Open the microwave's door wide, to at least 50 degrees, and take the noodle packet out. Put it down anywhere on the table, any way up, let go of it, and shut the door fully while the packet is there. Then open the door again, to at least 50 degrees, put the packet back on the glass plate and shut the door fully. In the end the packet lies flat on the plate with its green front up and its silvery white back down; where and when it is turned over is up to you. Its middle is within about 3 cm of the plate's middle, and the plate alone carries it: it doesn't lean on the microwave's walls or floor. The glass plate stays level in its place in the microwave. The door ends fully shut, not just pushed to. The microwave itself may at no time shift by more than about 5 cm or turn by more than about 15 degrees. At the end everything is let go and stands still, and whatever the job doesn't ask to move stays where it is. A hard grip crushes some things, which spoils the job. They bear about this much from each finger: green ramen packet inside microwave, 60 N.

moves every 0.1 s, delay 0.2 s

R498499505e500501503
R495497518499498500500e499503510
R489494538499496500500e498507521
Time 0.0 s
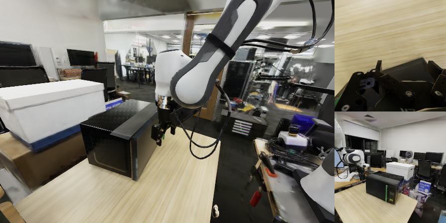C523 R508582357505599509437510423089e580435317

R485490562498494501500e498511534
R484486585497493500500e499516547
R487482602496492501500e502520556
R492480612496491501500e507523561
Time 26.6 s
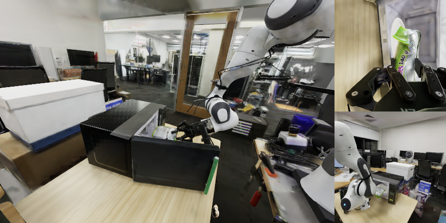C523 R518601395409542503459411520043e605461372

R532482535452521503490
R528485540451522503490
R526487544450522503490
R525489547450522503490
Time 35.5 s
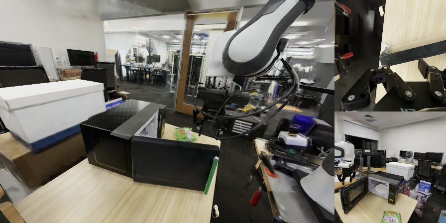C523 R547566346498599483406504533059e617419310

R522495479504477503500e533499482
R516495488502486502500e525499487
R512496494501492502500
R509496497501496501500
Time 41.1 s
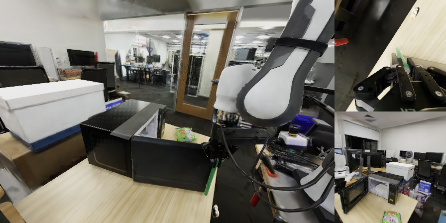C523 R555588333502600491401501488016e600424314

R507490570503484502490
R505490583503482501490
R498490591503482501490
R492490594503482501490
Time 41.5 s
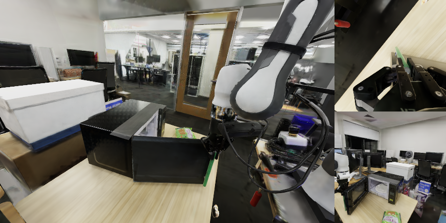C523 R557588343502600493403500477016e600424317

R483490594503482502490
R477490593503482502490
R468490591503481502490
R462490590503481502490
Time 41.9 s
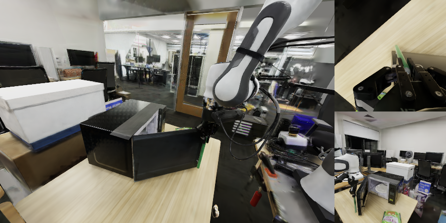C523 R554588371502600497411500455016e597428328

R454491586503481502490
R448491583503481502490
R443491575503482502490
R440491570503483502490
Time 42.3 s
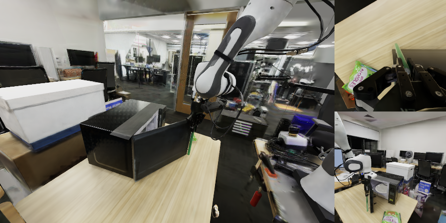C523 R546588392500600500420500439016e593434336

R442491559502485502490
R444491552501486502490
R452492541501489502490
R458492533501491501490
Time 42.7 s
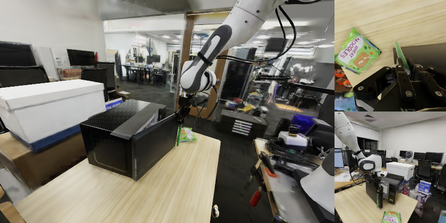C523 R530588411498600502433500425016e587443345

R466492525500493500490
R472492520500494500490
R476492517500495500490
R478492515500496500490
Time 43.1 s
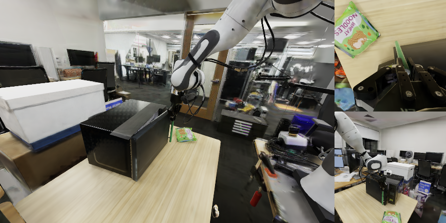C523 R517588421496600503443500418015e583451350

R476492516500496500490
R472492517501495501490
R471492518502495502490
R471492518502496502490
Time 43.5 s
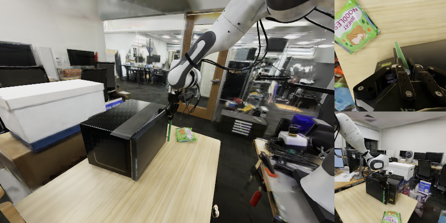C523 R515588422497600501446500416016e582453351

R474492516502497502490
R479492513
R487492509
R495492505
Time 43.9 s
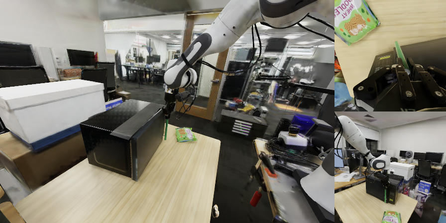C523 R509588425496600502450500413015e580457353

R500492503
R501492503
R501492503
R501492503
